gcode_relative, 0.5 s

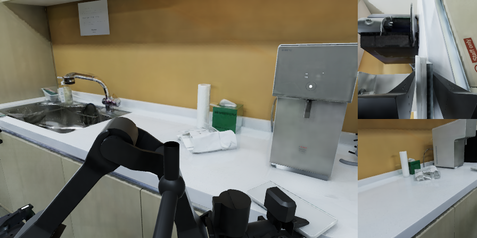R 355 -429 14, 75 -66 -4, -3 3 -100, 21. Camera -128 -426 381, 81 51 -29, 54 -84 0

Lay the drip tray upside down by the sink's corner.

G91 G1 X-0.7 Y0.5 Z17.2 A0.0 B0.0 C0.0 S0.0
